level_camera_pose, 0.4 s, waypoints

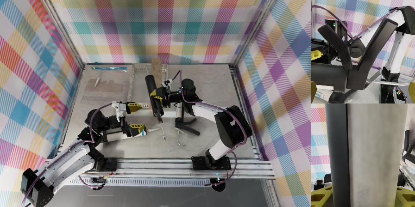R -19 736 469, -100 6 -2, 6 100 -4, 49. L -71 675 335, 98 -6 20, 19 -21 -96, 99. Camera 980, -1 86 51, 100 1 0
R495684367400506498506600496049 L482669334598494520519479404099

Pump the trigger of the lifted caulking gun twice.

R495685368400506499506600496006 L482669334598493521519479404100
